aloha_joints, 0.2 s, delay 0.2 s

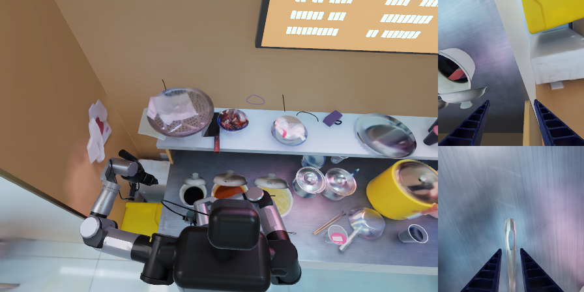R joints -83 -7 86 -93 -67 80 -62, 196 94 17, 0 5 -100, 99 -17 -1, 27. L joints -23 81 -2 -94 92 88 -86, 378 398 199, 12 -20 -97, 30 94 -16, 63. Camera -96 19 1336, 54 2 -84, 5 -100 1
[-0.406, 1.406, -0.041, -1.642, 1.610, 1.540, -1.508, 0.61, -1.440, -0.116, 1.506, -1.631, -1.175, 1.402, -1.084, 0.26]

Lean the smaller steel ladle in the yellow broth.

[-0.406, 1.406, -0.041, -1.642, 1.610, 1.540, -1.508, 0.62, -1.451, -0.101, 1.529, -1.603, -1.185, 1.380, -1.095, 0.00]
